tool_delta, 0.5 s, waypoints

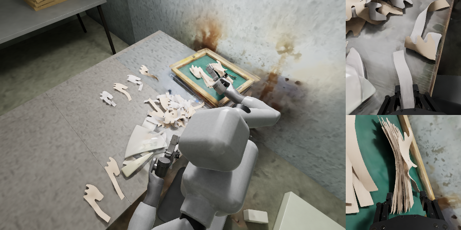R 363 910 927, 31 47 82, 63 -75 20, 51. L 11 1003 393, 25 74 62, 93 1 -37, 23. Camera 1023, 0 84 55, 100 0 0

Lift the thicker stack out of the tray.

R508499556500501499499 L554469441503500495477
